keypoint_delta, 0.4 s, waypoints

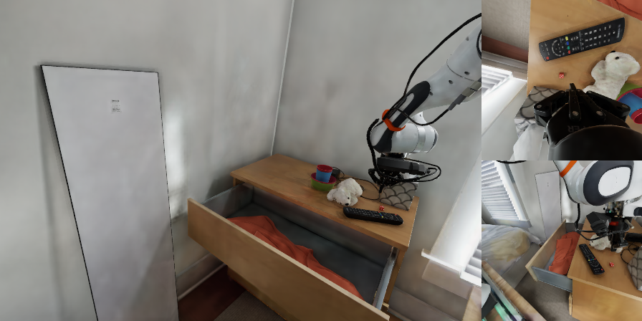R 609 415 859, 9 98 15, -90 2 43, 0. Camera 507, 3 36 93, 100 -7 0

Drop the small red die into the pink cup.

R519524478535500491465499523
